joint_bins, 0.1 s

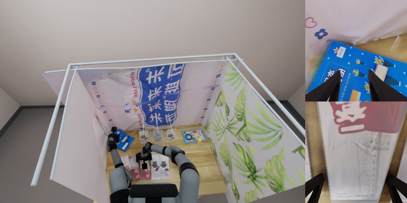R joints -43 -4 -80 -54 -60 -33 -55, 367 87 12, -2 0 -100, -12 99 0, 90. L joints 0 -1 28 -96 -30 35 -49, 576 341 106, 76 -15 -64, -19 -98 0, 38. Camera -117 -12 1316, 68 0 -74, -2 -100 -3

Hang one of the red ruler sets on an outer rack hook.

127 127 129 129 128 126 128 242 128 128 128 128 128 128 128 110
